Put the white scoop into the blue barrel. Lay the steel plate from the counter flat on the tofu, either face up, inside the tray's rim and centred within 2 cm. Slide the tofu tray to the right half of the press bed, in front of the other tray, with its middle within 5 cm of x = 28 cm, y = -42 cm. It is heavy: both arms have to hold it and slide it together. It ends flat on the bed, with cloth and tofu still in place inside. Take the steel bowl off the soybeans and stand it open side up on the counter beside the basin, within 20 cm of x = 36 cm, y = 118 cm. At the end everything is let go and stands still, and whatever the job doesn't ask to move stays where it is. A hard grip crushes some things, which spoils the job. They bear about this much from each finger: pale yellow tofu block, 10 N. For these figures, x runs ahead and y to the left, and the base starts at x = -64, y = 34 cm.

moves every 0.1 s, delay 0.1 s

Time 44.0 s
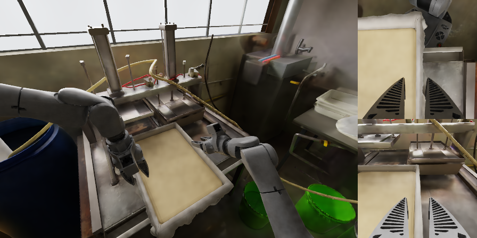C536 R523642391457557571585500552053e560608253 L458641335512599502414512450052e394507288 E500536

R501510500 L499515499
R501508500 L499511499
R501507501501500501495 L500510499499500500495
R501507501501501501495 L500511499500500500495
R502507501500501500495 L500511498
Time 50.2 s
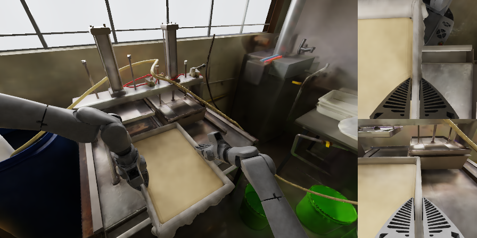C536 R524654391455556570585501553019e561608250 L459656335511599502414510449020e398513296 E500536

R513499505 L509497499
R514499505 L510497499
R515499505 L510497499
R516499505 L510497499
R517499506 L511497500
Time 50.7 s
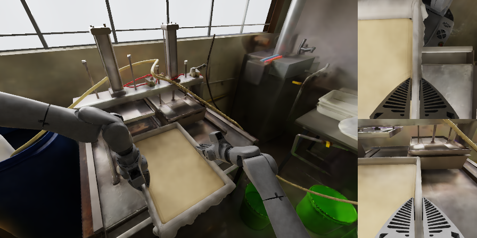C536 R526653391455556569584502553019e562608251 L461656334511599501414510449020e399513297 E500536

R518499506 L511497500
R519500506501502498500 L512498501
R519500506501502498500 L513498501
R521500507501502498500 L514498502
R522500507501502498500 L515498502
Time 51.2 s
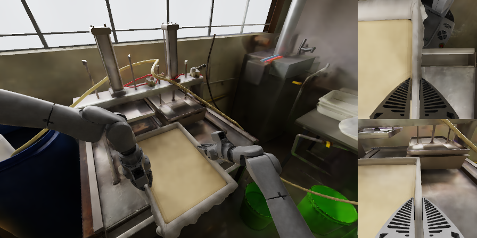C536 R528653391454556569584502554018e563608251 L464655334511599501414510449020e401513298 E500536

R523500507501502497500 L515498503
R523500507501502497500 L515499503
R523500508501502497500 L515499503500499499500
R523500508501502498500 L515499504
R523500508501502498500 L515499504
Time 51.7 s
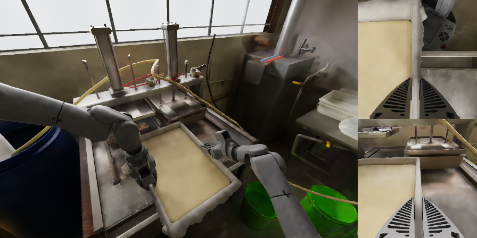C536 R533653392454556569584502554018e566608252 L469655334511599500415510449020e404513301 E500536

R520500507501502497500 L511499504
R520500507501503497500 L511498504
R521500508501503498500 L512498505
R523500508501502498500 L514498506
R524500509501502497500 L515499507
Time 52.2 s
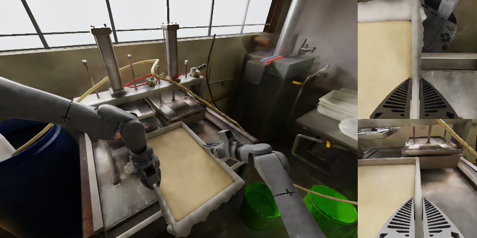C536 R536653393454556569584503554018e567608254 L473655335511599500415509448019e407513304 E500536

R524500509501502497500 L514499507
R500500500500500500500 L500500500500500500500 B500500500
R500500500 L500500500
hold
hold
